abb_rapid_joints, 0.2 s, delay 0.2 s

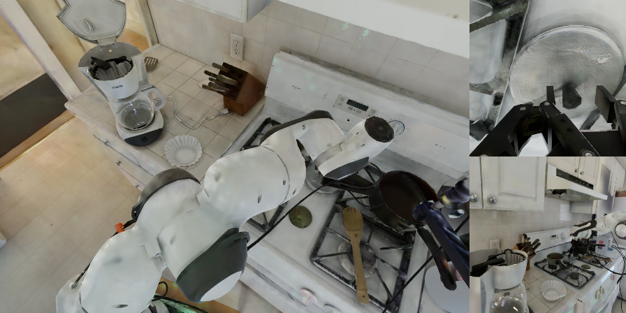R joints -31 35 -7 -82 16 125 -49, 635 -414 49, 22 4 -97, -11 99 2, 48. Camera 133 -242 779, 52 19 -83, 35 -94 0
MoveAbsJ [-30.5,34.6,-6.7,-81.5,16.5,124.9,-49.1], vmax, fine, tool0;
g_MoveTo 48.2;

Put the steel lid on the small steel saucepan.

MoveAbsJ [-30.6,35.5,-6.1,-81.9,17.5,128.2,-49.9], vmax, fine, tool0;
